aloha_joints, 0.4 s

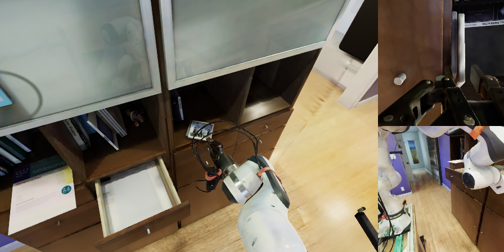R joints -30 15 5 -116 138 135 -61, 723 -252 370, 100 5 -6, 6 1 100, 29. Camera 229 63 1123, 61 -27 -74, -40 -92 0
[-0.526, 0.266, 0.082, -2.016, 2.414, 2.357, -1.057, 0.34]

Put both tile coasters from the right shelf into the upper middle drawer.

[-0.515, 0.296, 0.083, -1.979, 2.419, 2.370, -1.059, 0.35]
